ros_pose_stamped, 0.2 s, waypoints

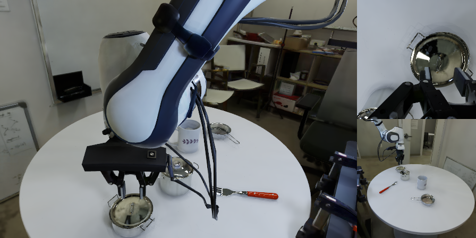R 549 284 94, 0 0 -100, 76 65 0, 37. Camera 241 534 488, 54 -71 -46, -78 -62 5
pose: {position: {x: 0.5489, y: 0.2839, z: 0.0941}, orientation: {x: 0.421, y: 0.907, z: -0.001, w: 0.001}}
gripper: {position: 0.0371}

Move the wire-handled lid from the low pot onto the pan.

pose: {position: {x: 0.5517, y: 0.2851, z: 0.0667}, orientation: {x: 0.443, y: 0.897, z: 0.000, w: 0.001}}
gripper: {position: 0.0372}
